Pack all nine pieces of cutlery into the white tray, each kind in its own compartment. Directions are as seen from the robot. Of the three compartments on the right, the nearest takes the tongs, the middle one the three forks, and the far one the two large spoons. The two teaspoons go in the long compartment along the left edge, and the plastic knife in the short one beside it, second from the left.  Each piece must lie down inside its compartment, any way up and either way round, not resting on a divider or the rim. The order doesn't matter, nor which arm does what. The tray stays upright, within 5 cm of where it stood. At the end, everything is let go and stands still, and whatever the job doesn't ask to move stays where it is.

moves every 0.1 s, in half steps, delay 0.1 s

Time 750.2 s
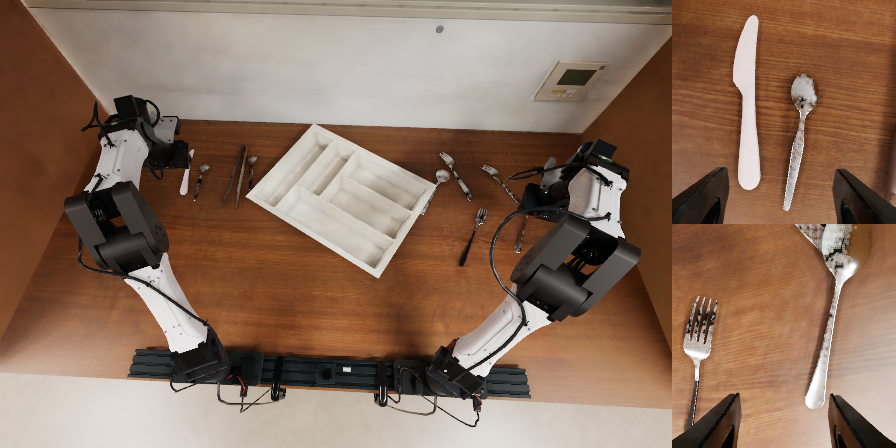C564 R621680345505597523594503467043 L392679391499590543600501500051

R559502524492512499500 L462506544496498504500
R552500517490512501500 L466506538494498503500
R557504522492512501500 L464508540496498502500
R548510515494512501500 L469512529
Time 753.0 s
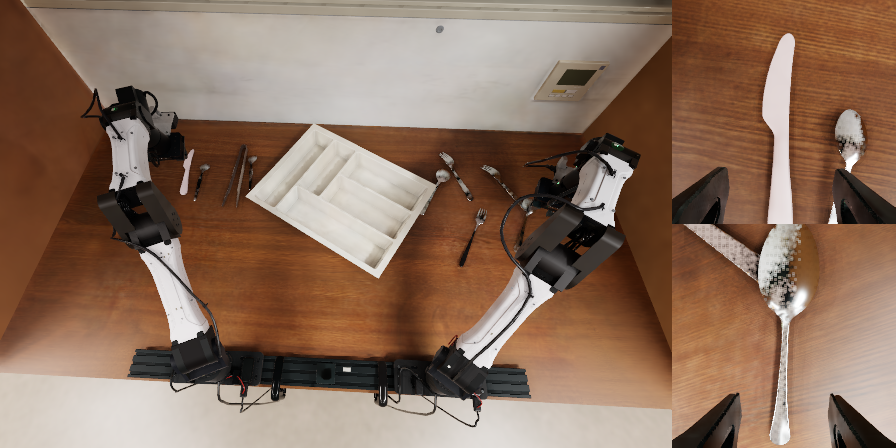C564 R632687349504599512591502458043 L385687401498594535600502502051

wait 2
R500532502498504500500 L500526498494502499500
R498556504500508500500 L500552496490502497500
R494570499496508502500 L500562496490502497500
R485572490493508507500 L498556496492502497500
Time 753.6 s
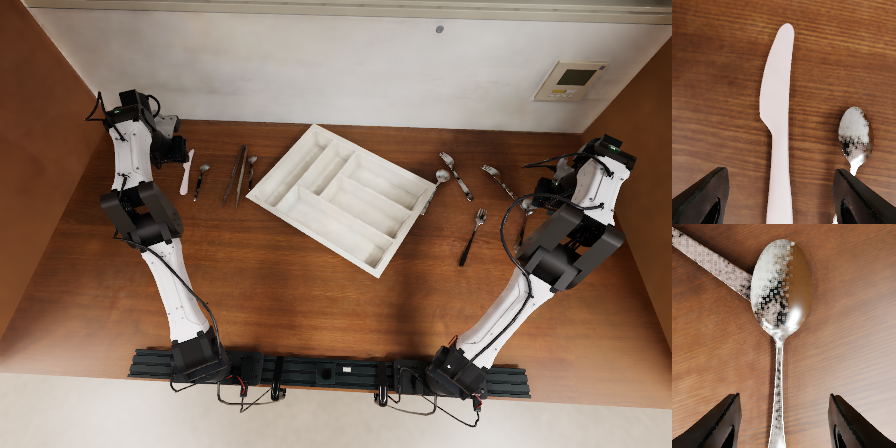C564 R634691351506599515590501456043 L385692400499595532600501501051

R487560495494506505500 L498542498494502499500
R487558493494504505500 L498538498
R485556493492502505500 L496538498496502498500
R483548492493500507500 L498526496
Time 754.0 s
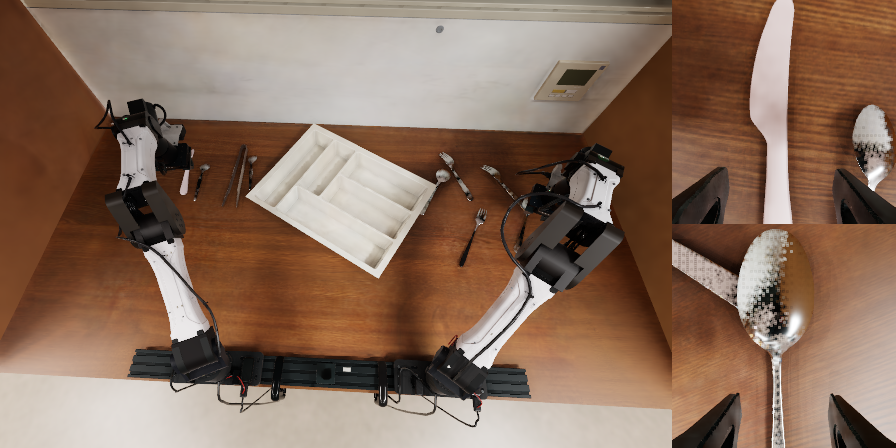C564 R634697351507599515588501453043 L385699400500596529600500500051

R485548491493500507500 L498524496
R483552492493500507500 L498522496
R483556492493500507500 L497524494
R483558490491498507500 L497518494
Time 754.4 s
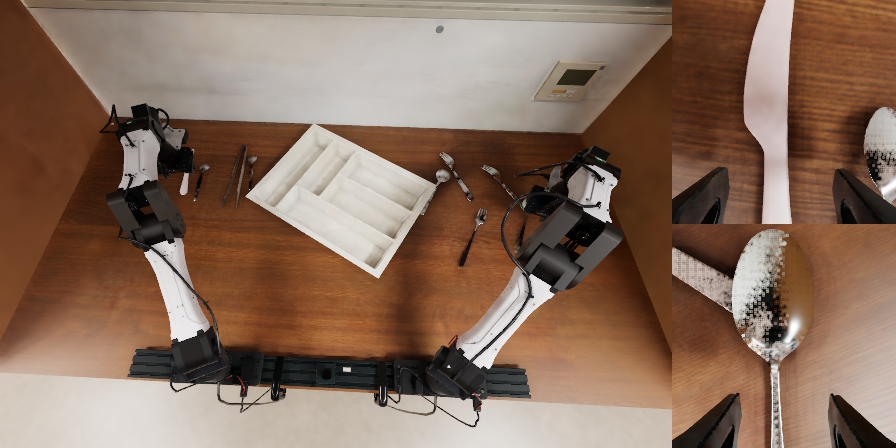C564 R635698351508598516588501453043 L385703400500596527600500499051

R483558490491498507500 L498510498
R483558490491498507500 L498506498
R481556488491498507500 L499506494
R481554488489498509500 L499506492
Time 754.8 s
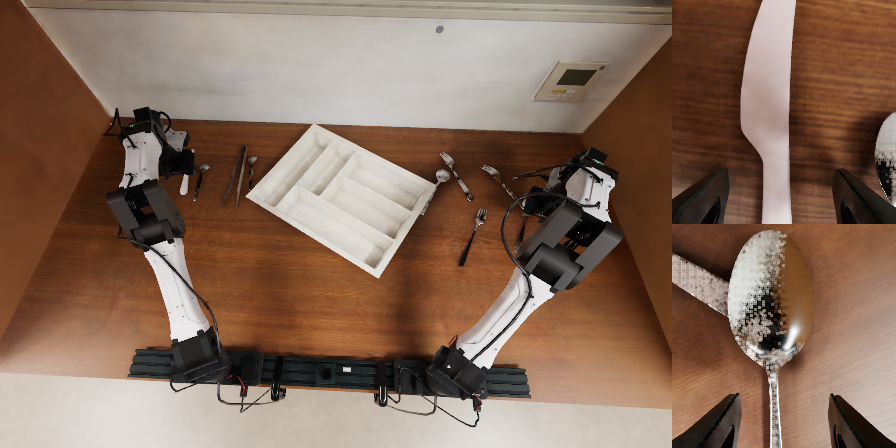C564 R635700352508598516588501452043 L385705400500596528600500499051

R481550488489498509500 L499506492
R481548490491498507500 L499506492
R483548490491498507500 L499506492
R481548488491498507500 L499506492
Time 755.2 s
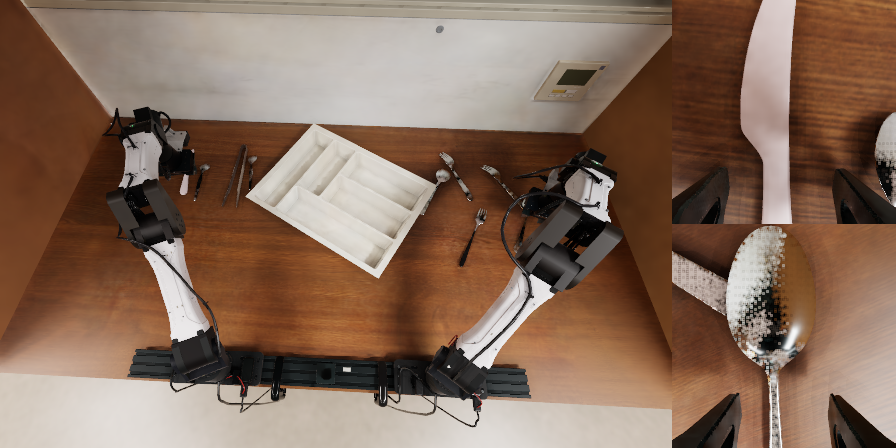C564 R635701351508598516588501452043 L385705400500596528600500499051

R485544490491498507500 L499506492
R489536491493498507500 L499506492
R493522495 L499506492
R496510496 L499506492
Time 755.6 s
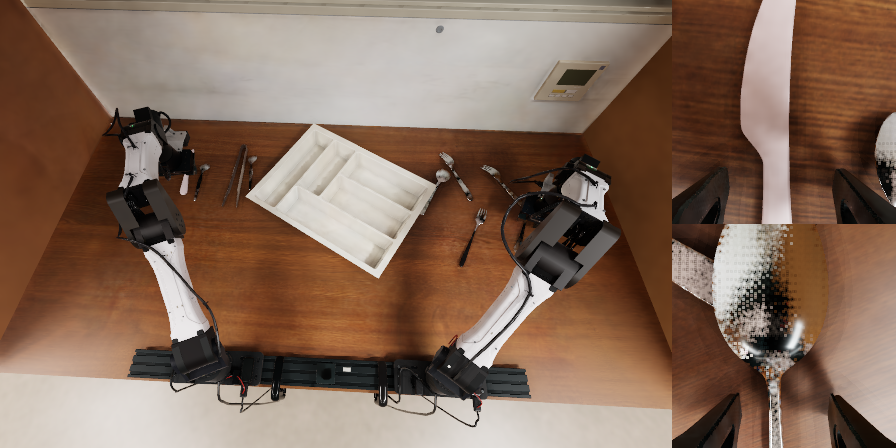C564 R634705350505599513588501452043 L385705400500596528600500499051

R496510496 L499506492
R496510496498500502460 L499506492496500498460
R496510496498500502460 L499506492496500498460
R498510496496500500483 L501506494498500496470
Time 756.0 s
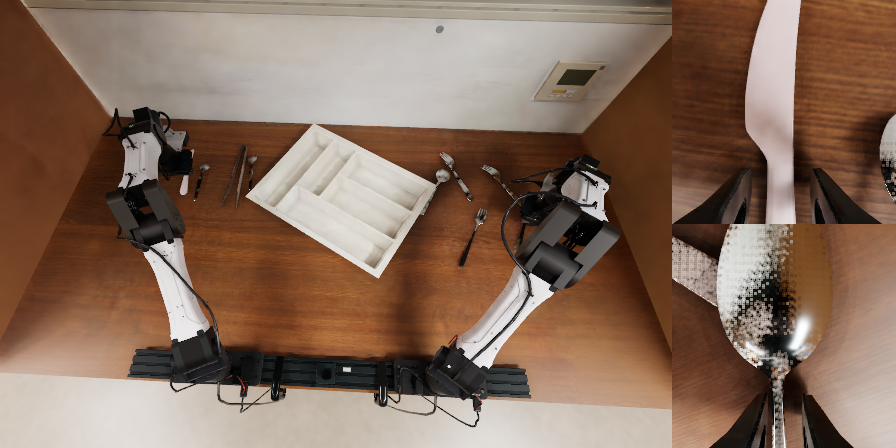C564 R633705350505599513588502452011 L384705400500596528600501500021

R500510496496500500496 L504506496498500496486
R499510494 L506506495498500496488
R499510494 L504506498498500498488
R499510494 L504504500500500498488
R502478498 L502474504502500500490
R506446503 L501444508504500500490
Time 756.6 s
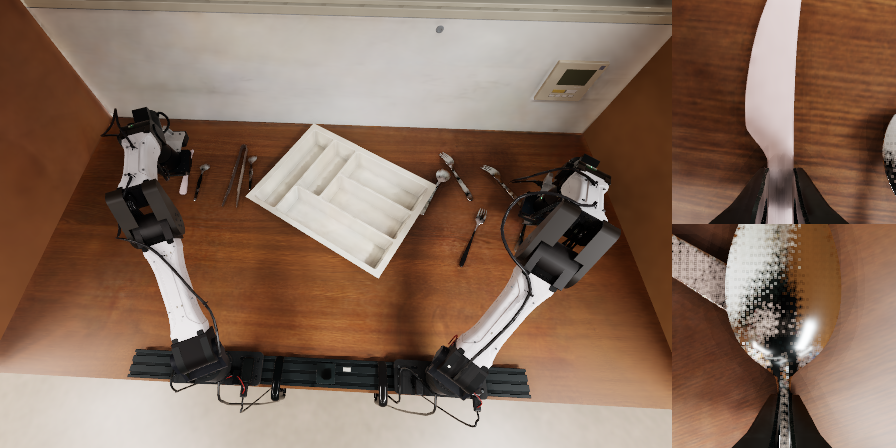C564 R633705350504599513588502452005 L384705399500596528600500500012

R511408507 L495404515513500505490
R518376518507500493496 L491374527525498509490
R511372527513490489496 L502370522525502509490
R499388530515480488496 L514356519525504509490
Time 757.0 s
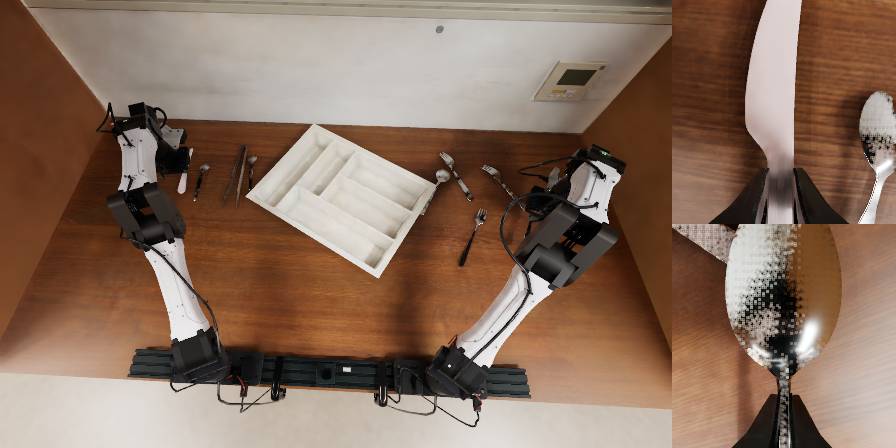C564 R632694348501600507588503452005 L385700398502597525600498500012

R494430523509482491496 L510360523527504509490
R475442529509476493496 L527370523525506509490
R457446535509472493496 L548384521519508508490
R439448534509468493496 L572398517515510507490
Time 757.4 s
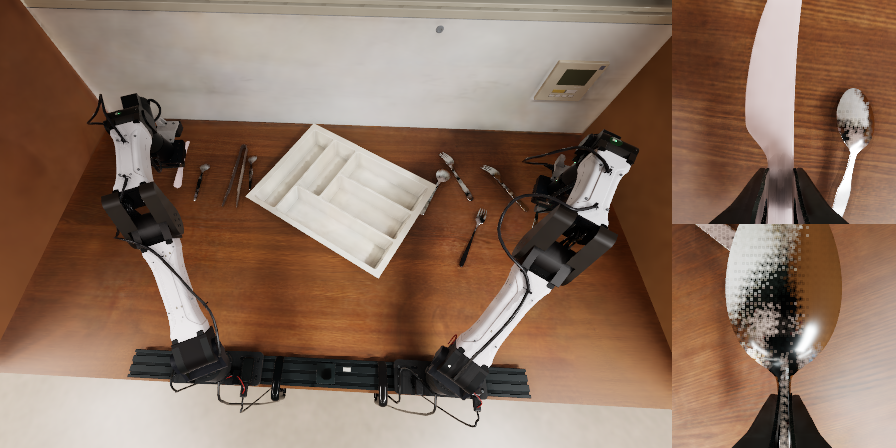C564 R630687351502600509591502459005 L387692398502596528600498499012

R429446533509466493496 L582406520517512506490
R429440531511466493496 L582412516519510506490
R433432533515466490496 L576418512519506506490
R433432533517466490496 L573426507517504506490
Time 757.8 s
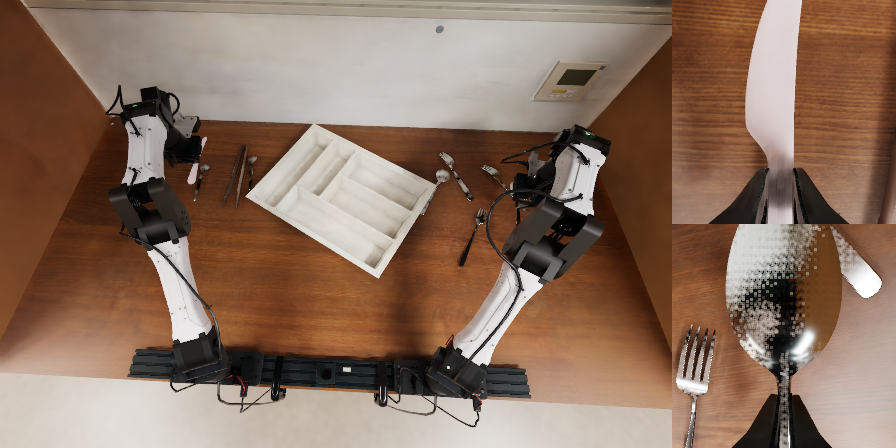C564 R619688355499600507597502474005 L400688398505596527600498490012

R431436531515466492496 L573432507515504507490
R429440531514466495496 L573434507515504507490
R431442531514468495496 L573434509517504506490
R431444531516468494496 L571432509517504506490
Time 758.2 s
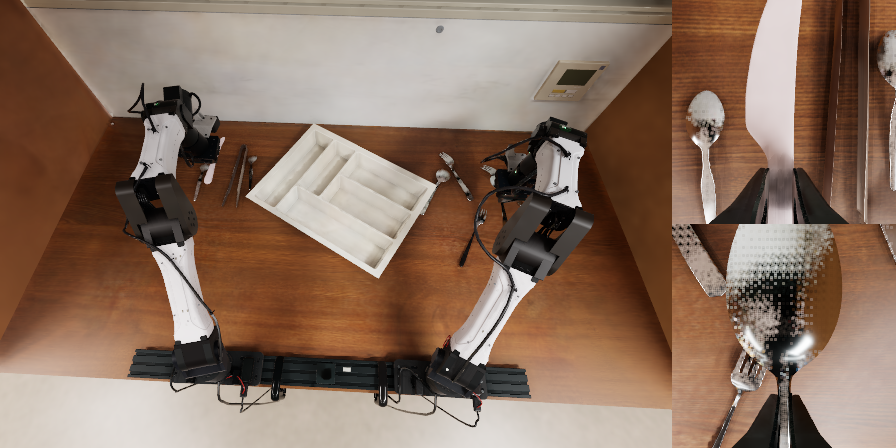C564 R608687358499600508600502490005 L413688397507596527599497485012

R431442531516468494496 L571430507517504506490
R429440531517466494496 L571430509517504506490
R429440531517466494496 L571432509517504504490
R429440531516466494496 L571432509519504504490
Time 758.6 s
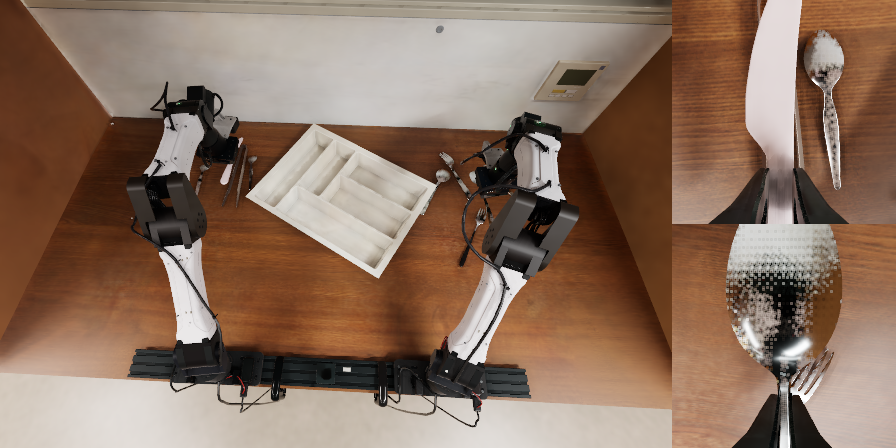C564 R598687362498600508600501506005 L426688397508596526598497479012

R429440531516466496496 L571432509519504504490
R429442531518466496496 L573432507519504504490
R429442531518466496496 L573432509519504504490
R427442532518466498496 L573432509519502504490
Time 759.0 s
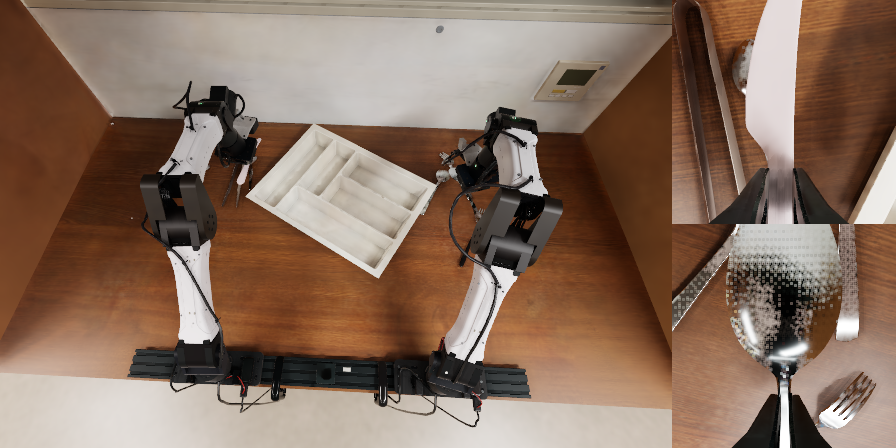C564 R587687366498600509597500522005 L438688396510596525596497474012

R425442532516468498496 L573434509519502504490
R425442534518468500496 L573434509518502502490
R425440538518466500496 L573434511518502502490
R426440540518466500496 L572434513518504502490
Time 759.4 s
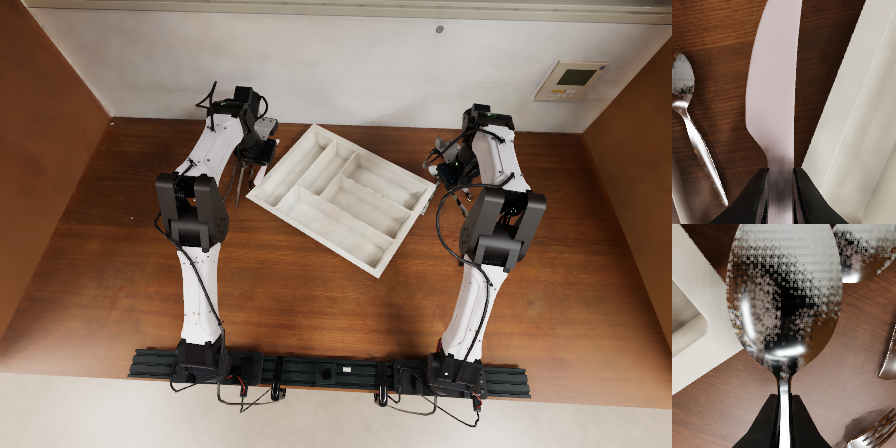C564 R575687369497600509593500537005 L451688395511596525595497469012

R426444542518466502496 L574434516518504502490
R424458538514466503496 L574440516518504500490
R423470536510466503496 L576456514516502500490
R421476534508466503496 L575472510510502501490
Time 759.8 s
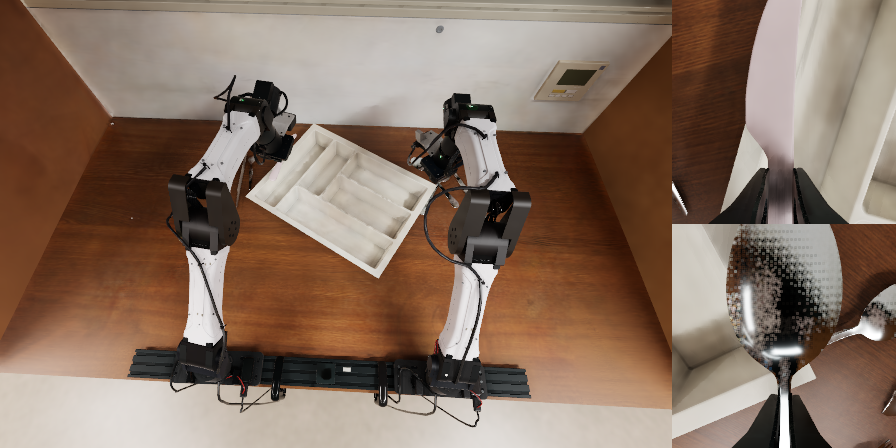C564 R565683374496599513585497552005 L463682395513595528593498464012

R421476536511466505496 L575480510508502503490
R421472536513466505496 L578478512510504501490
R421470534513466505496 L578476512512504501490
R419470534513466505496 L578472512514504501490
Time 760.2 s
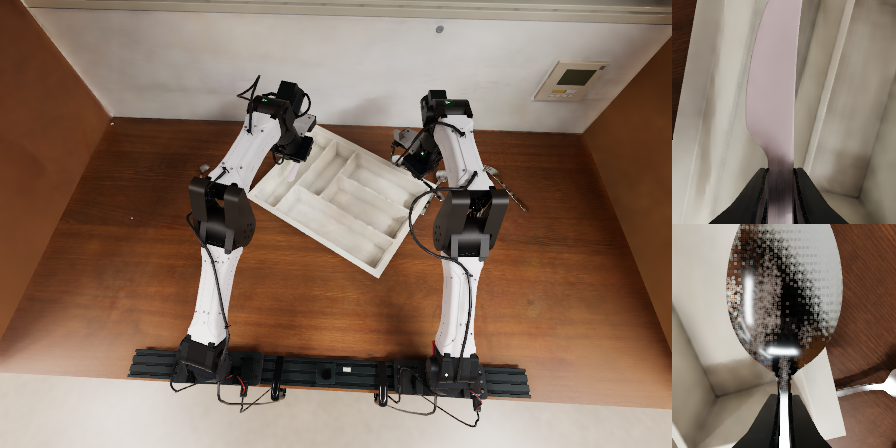C564 R553683378494599512576497565005 L476683394515595526591497459012

R419474534513466505496 L576474512514502501490
R440474526513476507496 L551474511514500501490
R448480523513478507496 L545480511514500499490
R454478521515480507496 L540480514514498499490
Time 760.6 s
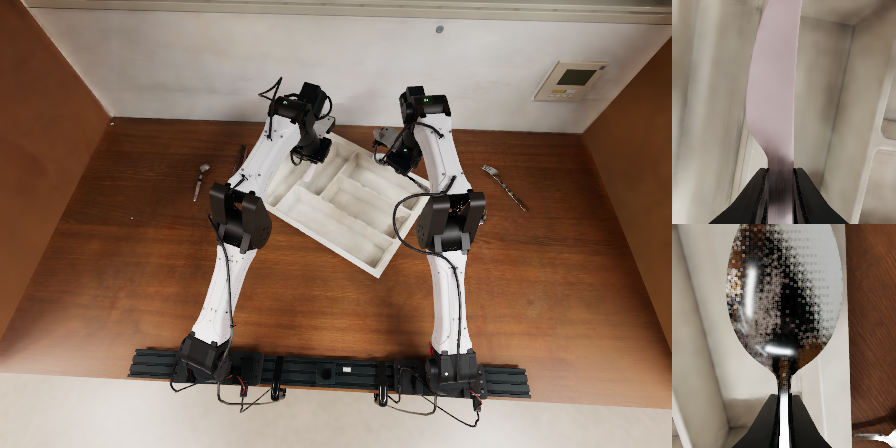C564 R543684382492599512566496575005 L487683393517595527589497455012

R454480521515480507496 L540484514514498499490
R457480514511482507496 L537484512514500499490
R468490505505486506496 L525488511512498501490
R479496506505490506496 L513494511508496501490
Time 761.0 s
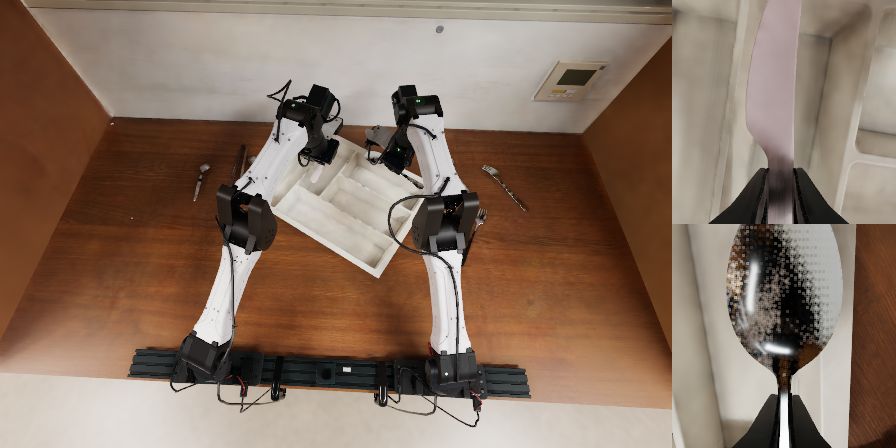C564 R539684384490598515561494579005 L492684393518594529588497453012

R485496508505492506496 L505500510506496503490
R484494504503494506496 L505504510504496504490
R486496501503494506496 L505504512506496503490
R486500503500494504496 L505500512506496501490
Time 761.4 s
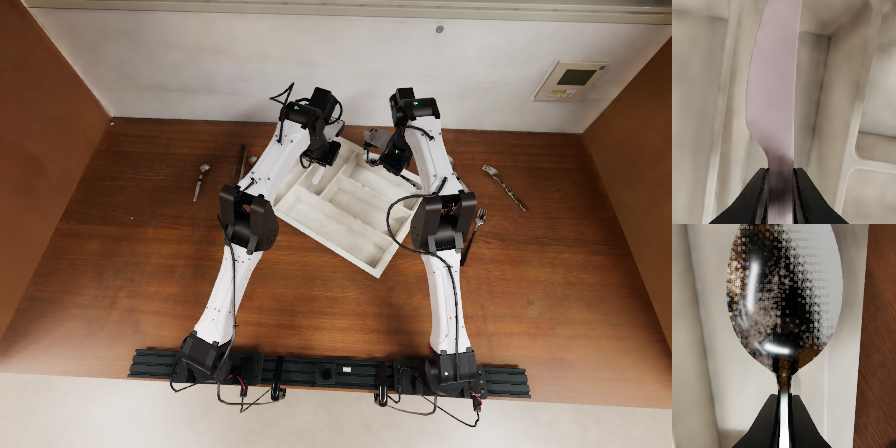C564 R538687385490598515560494580005 L493687393517595527588497453012

R486498499500494504496 L505492512508496501490
R486486505505496506496 L505490510508496501490
R485478508507496505496 L505490510508496501490
R486476505507496505496 L505486508506496501490
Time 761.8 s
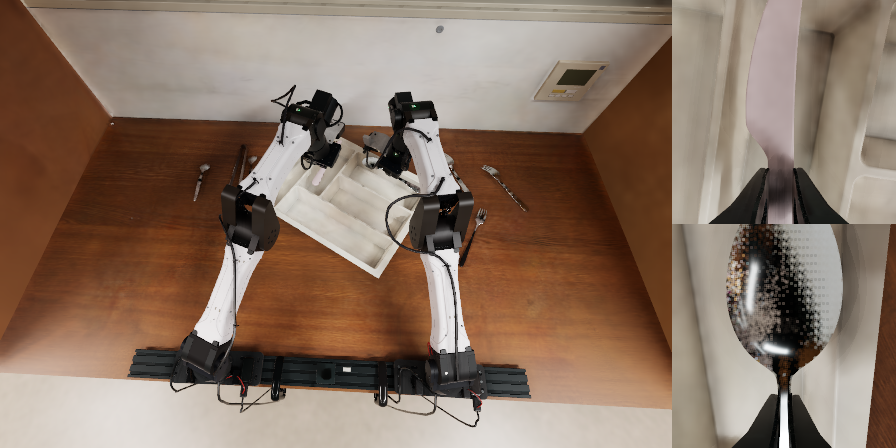C564 R538690384490599512559496580005 L493689393517595527588497453012

R486476505507496505496 L505478510508496501490
R486476505507496505496 L505476512510496501490
R486476503507496505496 L505478510508498501490
R486476505507496505496 L507482507508498499490
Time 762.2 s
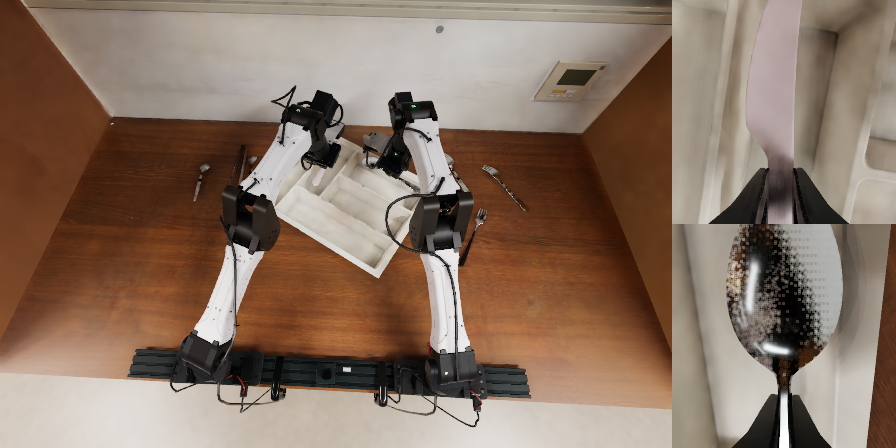C564 R538690385490599513559496580005 L493688394516595528589498454012

R490476501504496504496 L505484506
R492474501504498504496 L500492500
R496474504506498501496 L498484496
R499474506506500501496 L498478500
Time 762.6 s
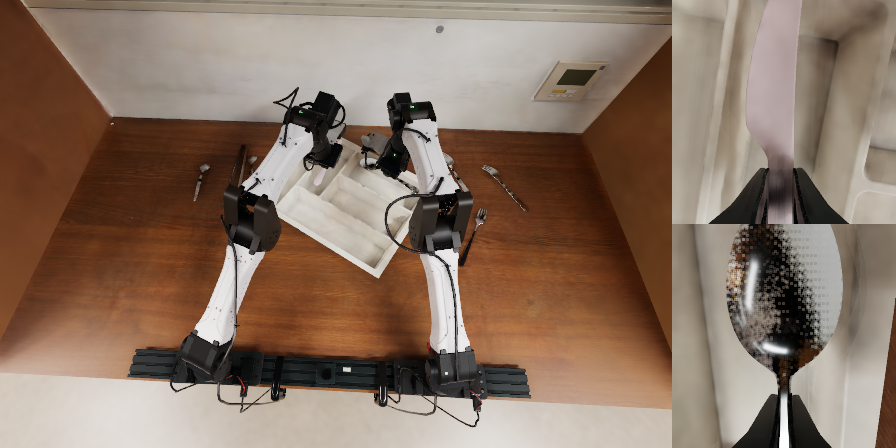C564 R537690384488599512558497581005 L494689395516594529589499455012

R499476506506500499496 L500478500
R501480506 L500476500
R500492502 L500482500
L500490502
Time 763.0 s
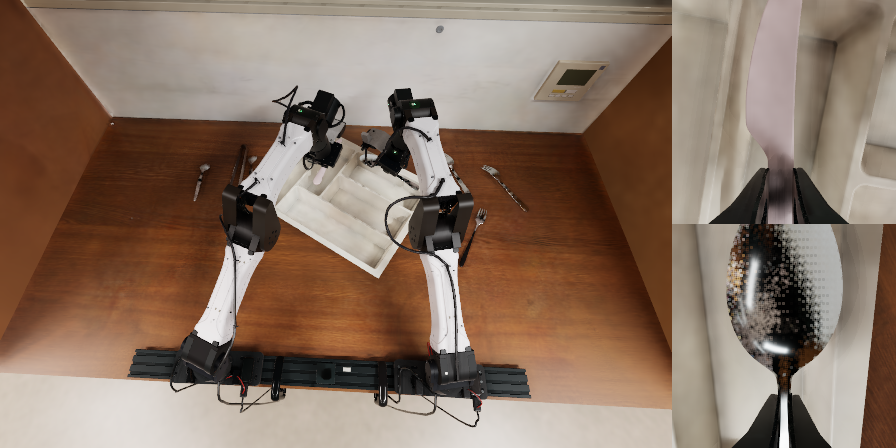C564 R536687385487598515558495581005 L493687394516594530589499455012

R502504498
R502504498 L500506502
R502504498 L500506502
R502504498 L500506502
R502504498 L500506502
R502504498 L500506502
R502504498 L500506502
R502504498 L500506502
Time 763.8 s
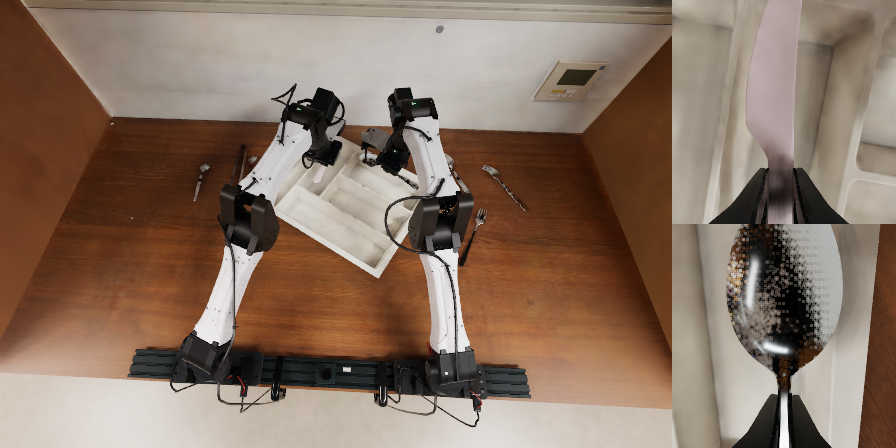C564 R536687385488598515558495582005 L493686394516594531589499455012

L500506502
L500506502
L500506500
L500508500
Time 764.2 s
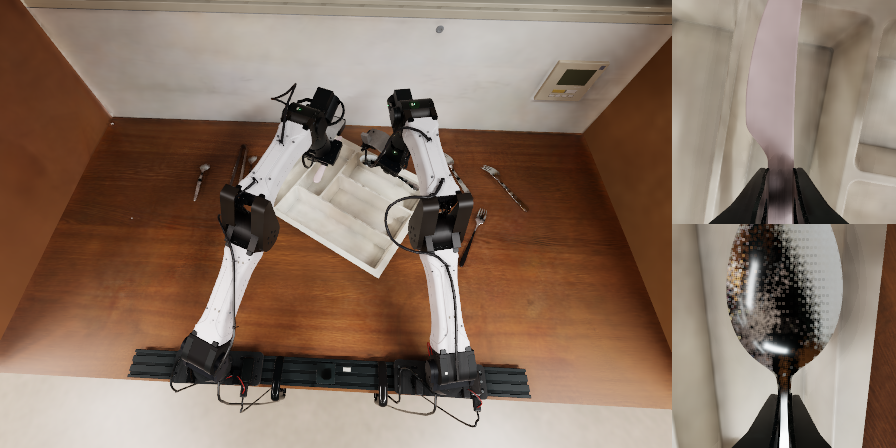C564 R537688385488598514558496582005 L493685395516594531589499455012

L500508500
L500508500
L500508500
L500510498
L498510498
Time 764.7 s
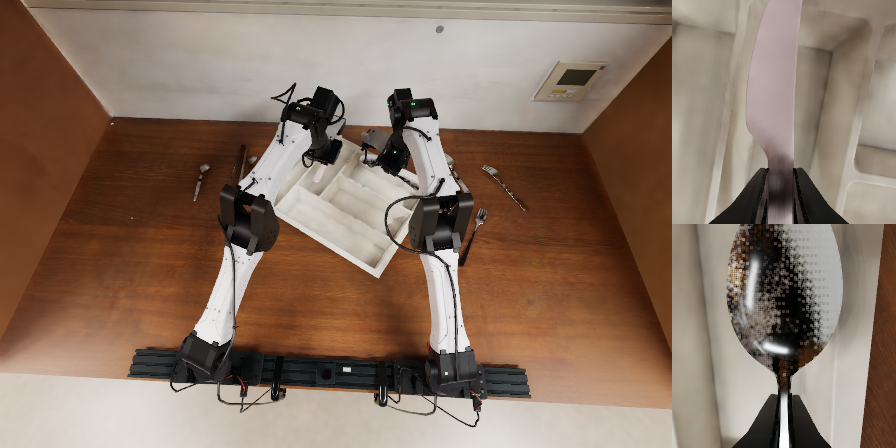C564 R537687385488598514558495582005 L494685395517593532589499455012

L498510498
L498510496
L498510496
L498506498
L498506496
L498504498
L498504496
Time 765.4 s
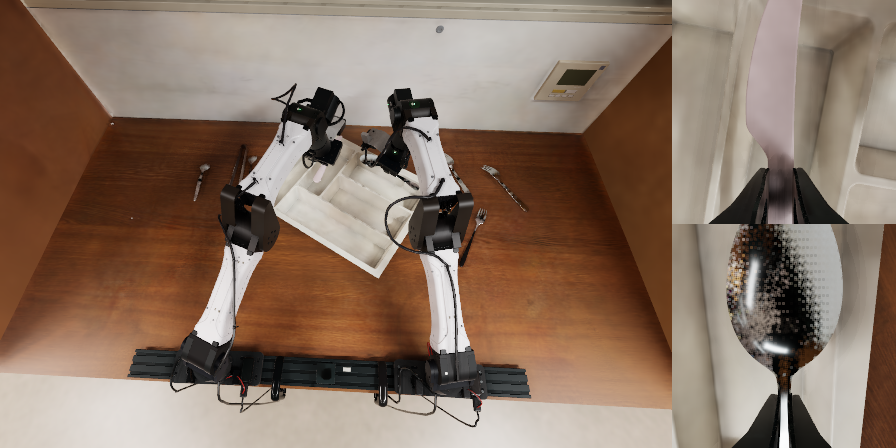C564 R537687385488598514558495582005 L494686395517593531589499455012

R493514491494500501496 L499518490494500503490
R486528481488500501496 L498532480488500505490
R488546483486500501496 L498546484488500505490
R493556489488500501496 L501556488490500505490
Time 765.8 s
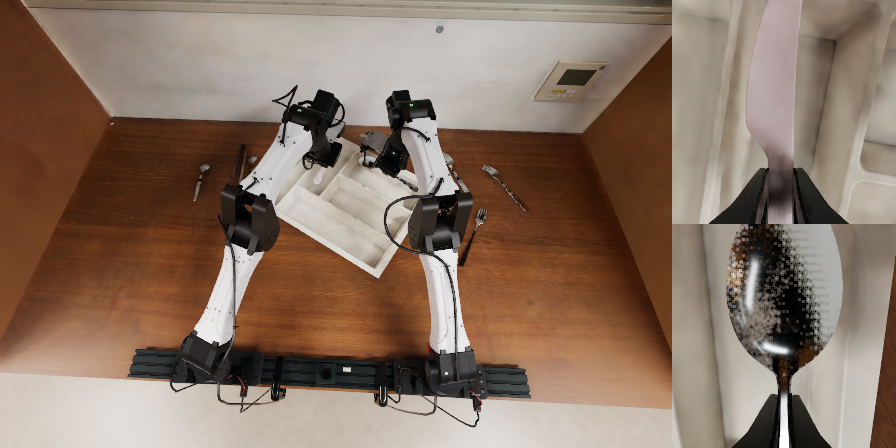C564 R536689384488599512557497582005 L493688394515594529589499455012

R497562492488500501496 L503558492492500505490
R501560492488502501496 L503548494494500503490
R500552496492502501496 L504536496
R499558494490502501496 L504528498496500502490
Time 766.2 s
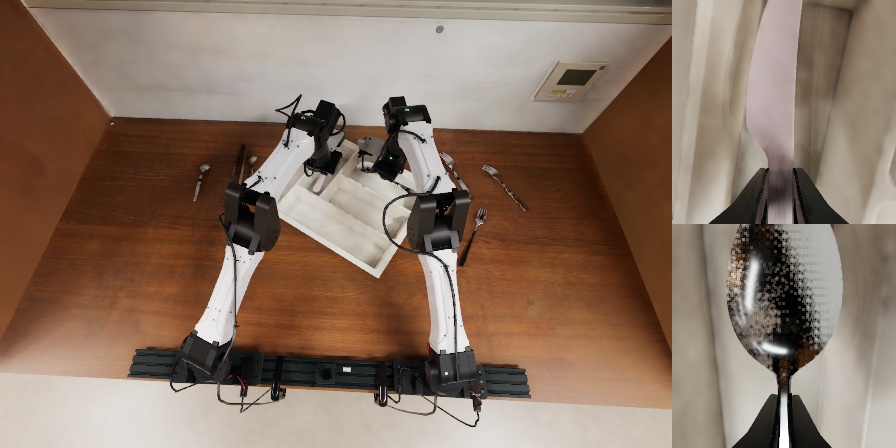C564 R535694384488599510557498582005 L493696393514596525589499455012

R501552490488502501496 L504522496
R499540494492502501496 L504510500
R499546494492502501496 L506504501
R501552492490502501496 L506506503
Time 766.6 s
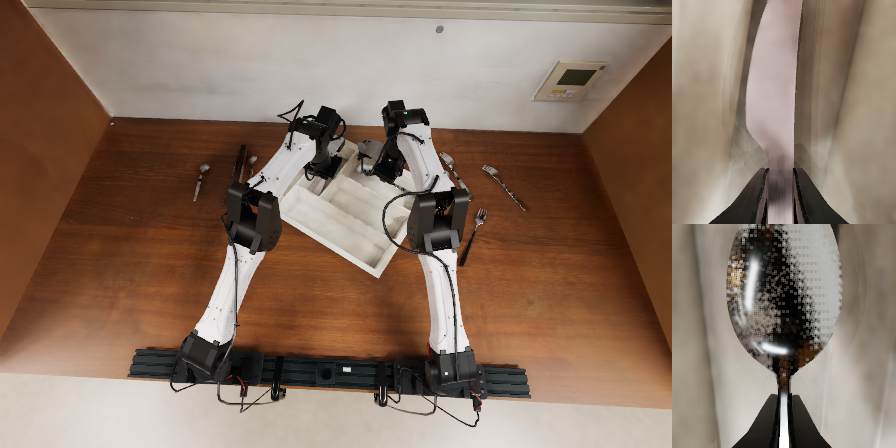C564 R535697384488599509557499582005 L492701392513597523589499455012

R501550490490502501496 L506512501
R501546494492502501496 L504514498
R501542490492502501496 L504510498
R501534492492502501496 L504502496
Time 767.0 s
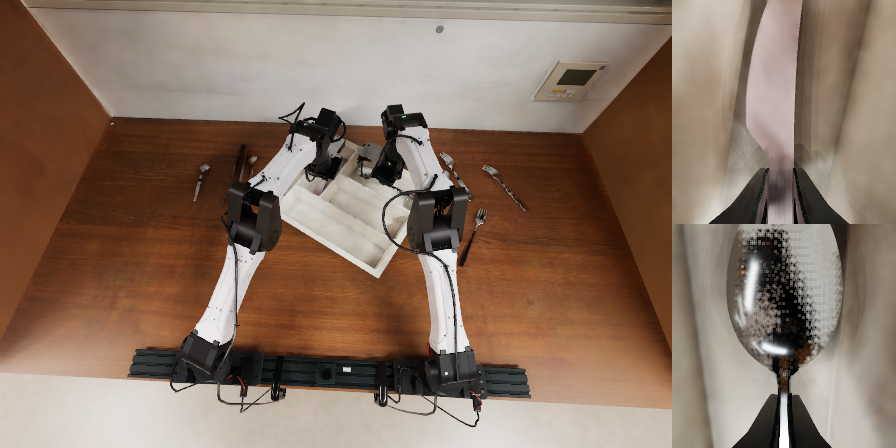C564 R535700383489599508557500582005 L493703392513596523589499455012

R501526492492502501496 L504492500
R499520494 L504492500
R500520496 L504492500
R499520494494502501496 L504492500
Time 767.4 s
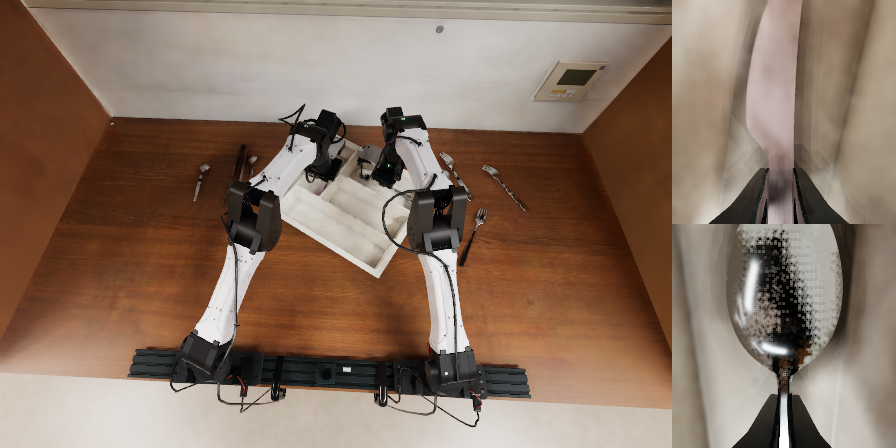C564 R535701383489599508557500582005 L493704392513597523589499455012

R500518496 L504492500
R500518498 L504492500
R500518502 L504492500
R500516500 L504492500
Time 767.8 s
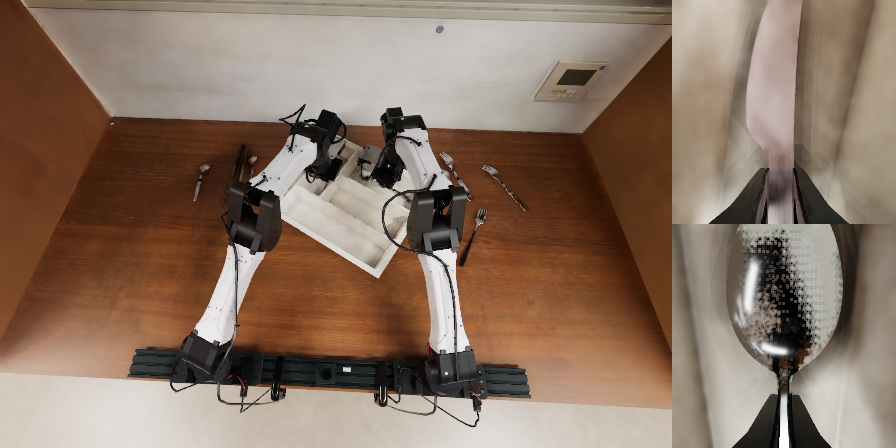C564 R535702382489599506557501582005 L493704392512596523589499455012

R500508500 L502492500
L500492500
L498492502
L498492502
L500492502
L500492502
L500492502
L500492502
L500492502
L500492502
L500492502
L500492502
L500494502
L500494502
L500494502
R500500500500500500517 L500494502502500500514
R500500500500500500517 L500494502502500498514
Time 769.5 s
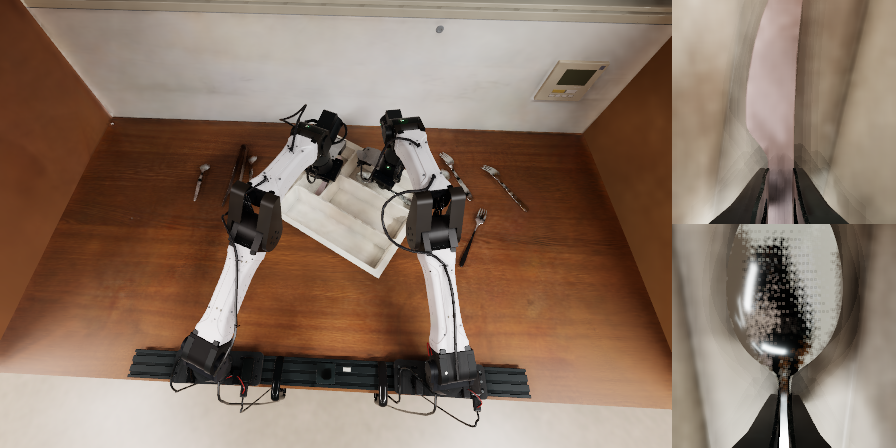C564 R535704382488599505557502582007 L493704392512597523589499455013

R500500500500500500511 L500494502502500498511
hold
hold
L500508498
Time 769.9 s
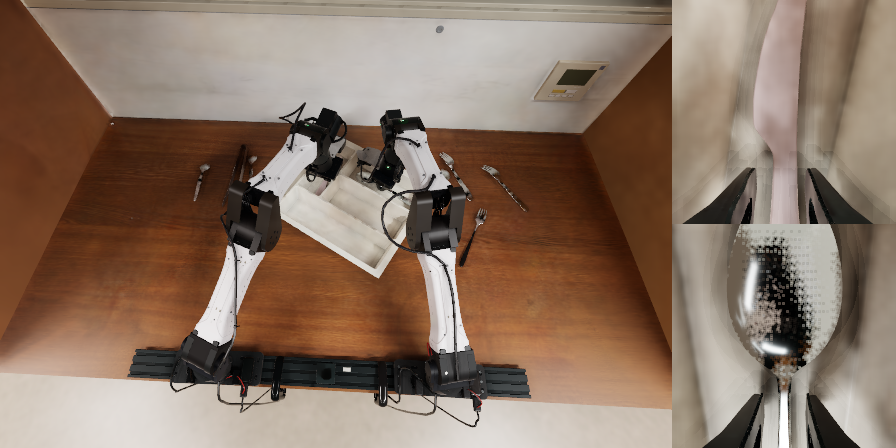C564 R535704382488599505557502582021 L493702392512596525589500455025

R499472506504500502500 L502482504
R497444510506500501500 L505454510504500498500
R497416510510500503500 L508428519512500495500
R497404510516500502500 L505438508510500495500
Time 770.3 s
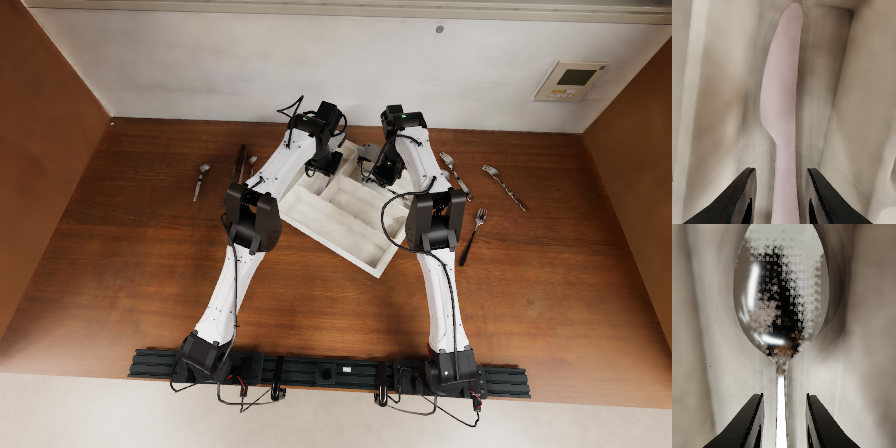C564 R535698383488599507557501582021 L493695393513596526589500455025

R510416503514504503524 L490440503506498497522
R522416498512508503524 L478428504508496497522
R540410496512510503511 L459428510508494497510
R562414496510512503500 L443438508504492500500
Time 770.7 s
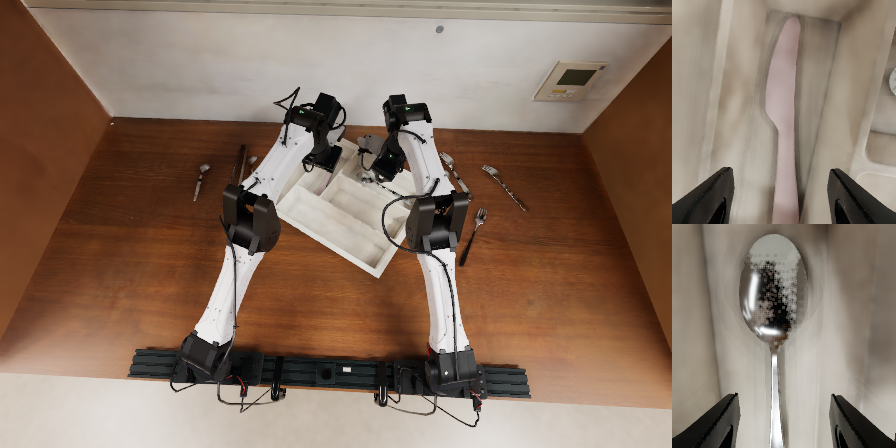C564 R535690384487598512558498582044 L492688392514595528589500455046

R582436492508514501500 L422464506498490502500
R586454493508514501500 L416488507494490503500
R582460492508512501500 L418502502492494505500
R577460490510510501500 L422506500492496505500
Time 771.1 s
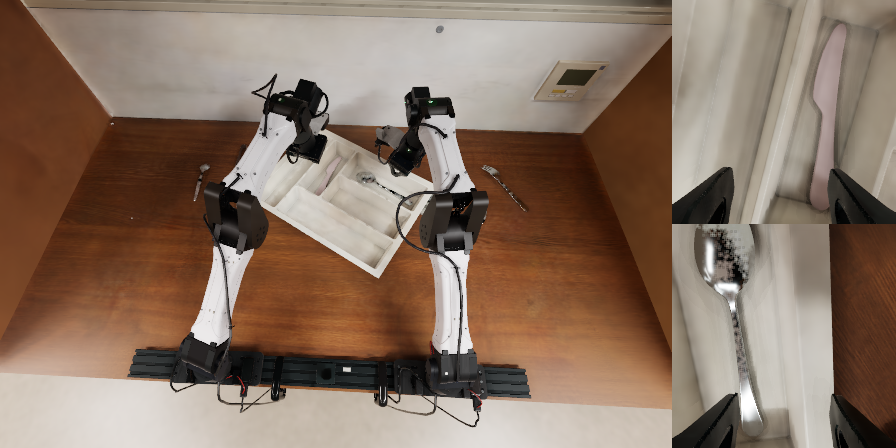C564 R546685385487598516565496576044 L481680394512595529592500462047

R575462488510508501500 L423504496494496503500
R577462486510508499500 L423500498496496502500
R577462488510508499500 L424496500
R577464488510508499500 L426496502498498502500
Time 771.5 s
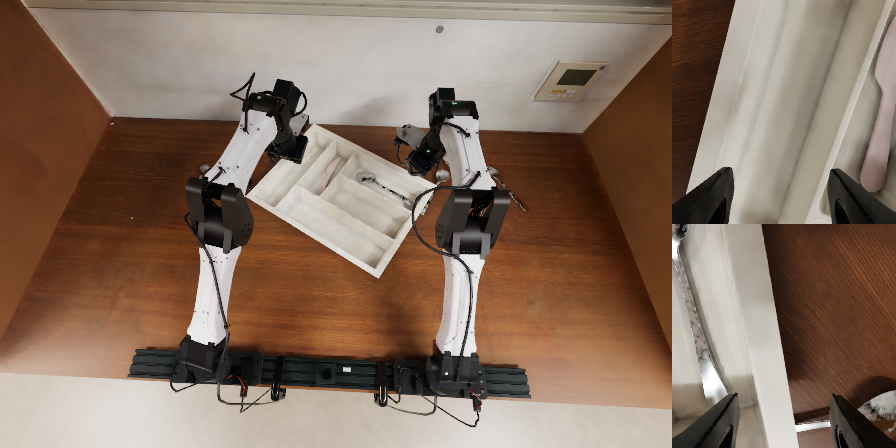C564 R558685384488597520570494571044 L468681393508596526594501466047

R577464488510508501500 L426500500496498502500
R577464488510508501500 L426502500496498502500
R577464488512508499500 L423504498496498500500
R575464488512508499500 L423502498496496500500
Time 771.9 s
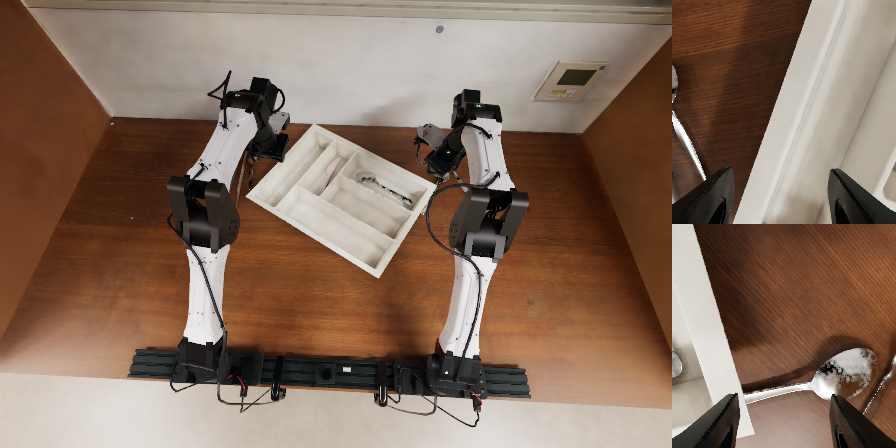C564 R571685384489597524574492567044 L456681393506597525595502470047

R573464486510508499500 L424500500496496500500
R573464486512508499500 L426500500496498500500
R575464488512508499500 L427502497496498500500
R575464486510508499500 L428500499496498502500
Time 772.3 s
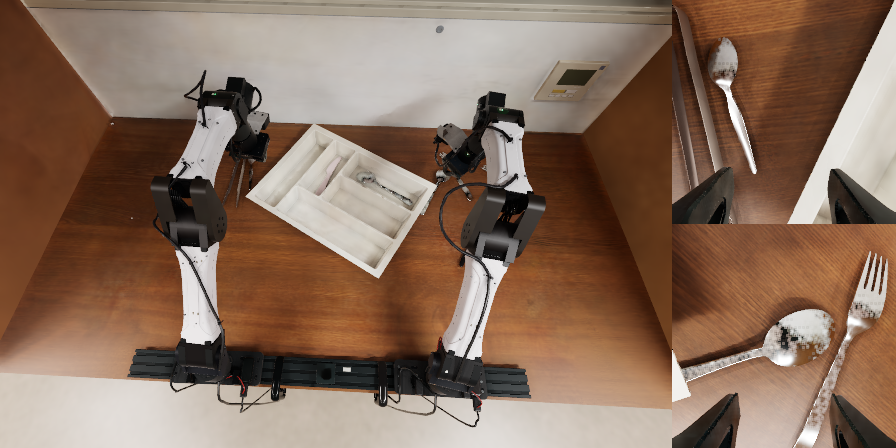C564 R583685384490596528578490561044 L443681394504597523597502475047

R575464488510508497500 L425500498496498502500
R576464494512508497500 L426498500496498500500
R576464498514508497500 L424496504498498500500
R578472498512508497500 L424500508500498500500
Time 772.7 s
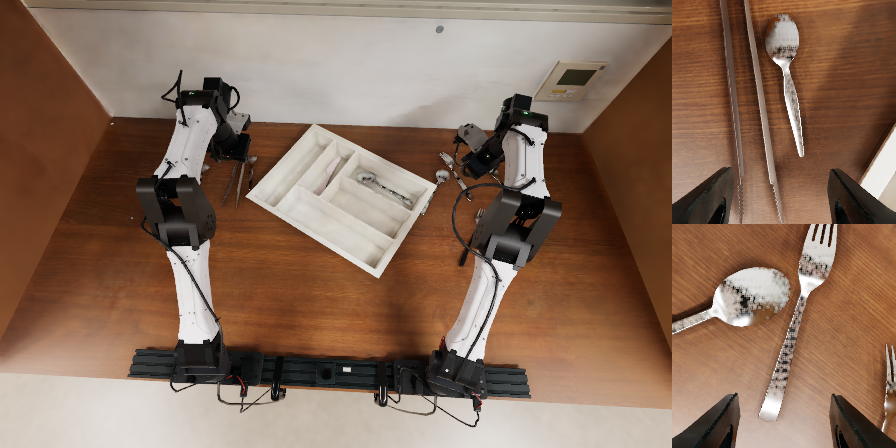C564 R595683382492595532582488556044 L430680392502598521598503479047

R578484498510508497500 L426512508496498500500
R578494498508508499500 L426520504492498501500
R576504494506508499500 L426528508492498501500
R576506492504508500500 L426544506490498501500
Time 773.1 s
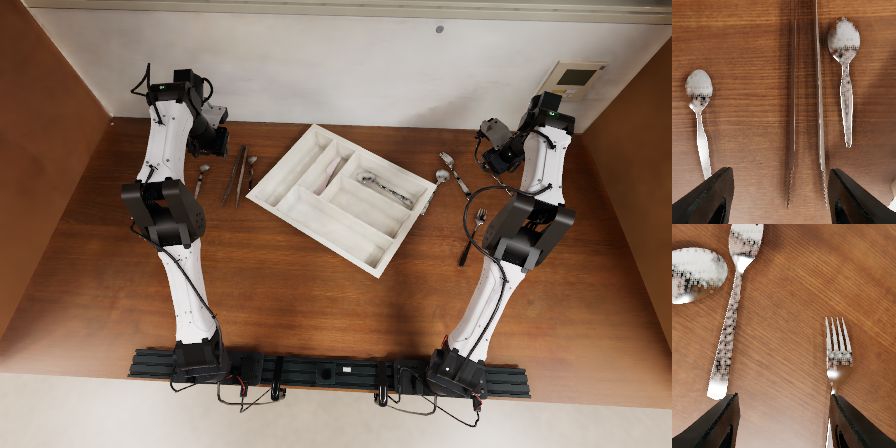C564 R607680383496592538585483550044 L418675393500597523599504484047

R576502492504508500500 L424550504492498501500
R574500494506508499500 L426548504494498501500
R552502495506504499500 L448544503
R546506493506504497500 L456546505496500498500
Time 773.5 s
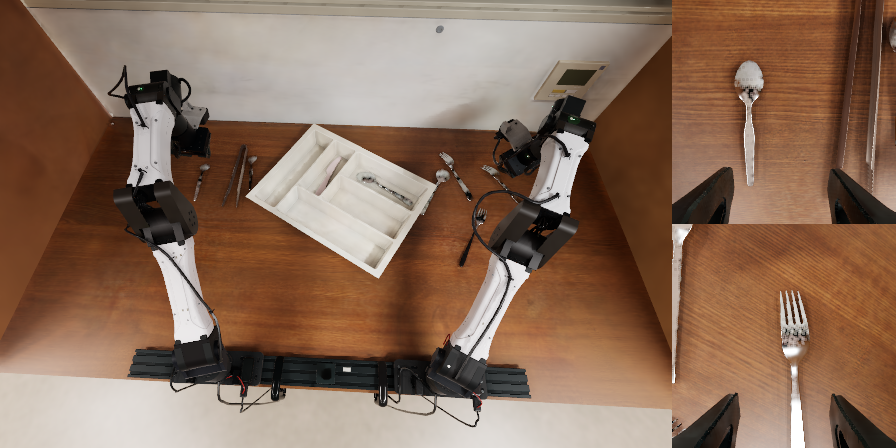C564 R619681382499591541588482544044 L405676393497597523599506488047

R540506496506504497500 L462550504
R537514492 L462554502494500499500
R531516487500504502500 L466556502492500499500
R523522492 L478562498490502497500
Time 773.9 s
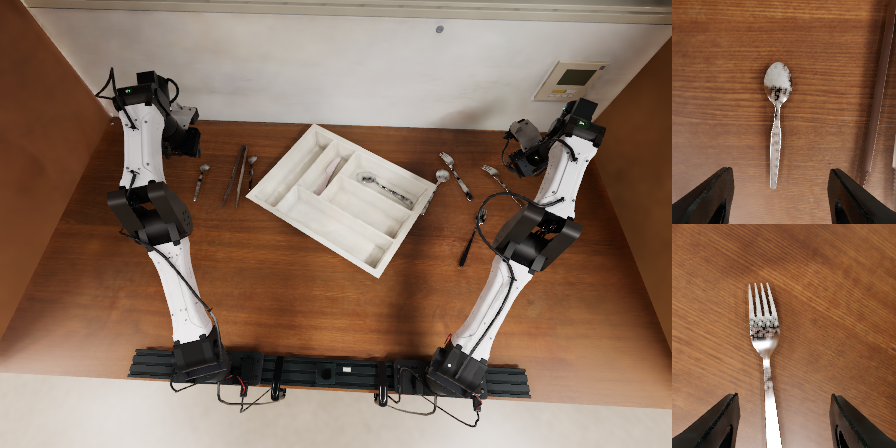C564 R625681383501590544589479541044 L399676393496597525599507490047

R513524491498500502500 L490568497486504497500
R503514488 L496572496485504495500
R505506491 L496574498485502495500
R505512489496500500500 L496570496485502495500
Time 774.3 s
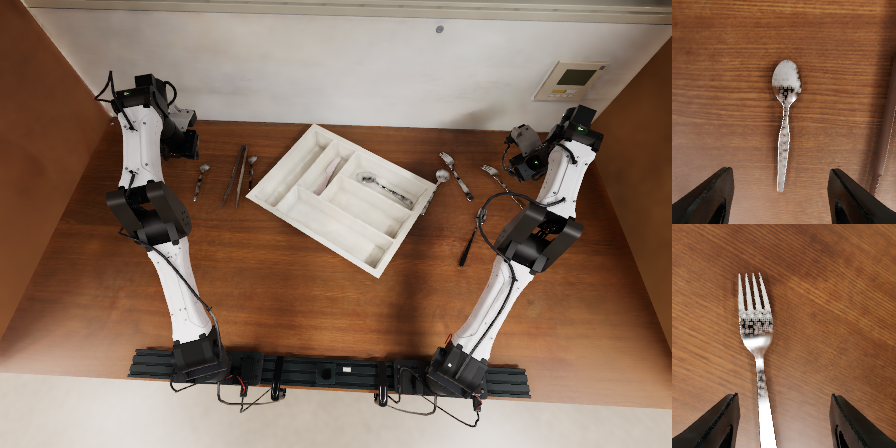C564 R627686383501590544589479541044 L398678393496597523599506490047

R505510487 L496570496485502495500
R507506489 L496566496485502495500
R507504491 L496556496490502497500
R507506489 L494546501492502497500
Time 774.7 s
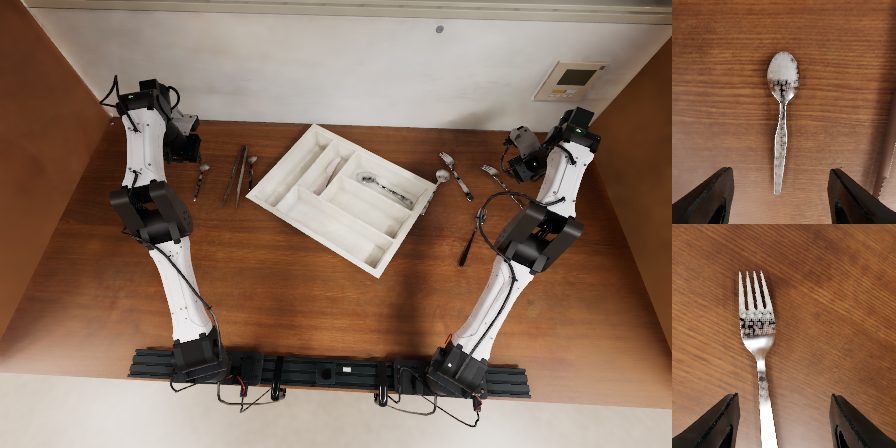C564 R627687383500590544589480541044 L398683393497598520599505490047

R507504489 L496542496492502497500
R507506489 L496536498492502497500
R505506489 L494538501494502499500
R505506489 L494540501494502499500
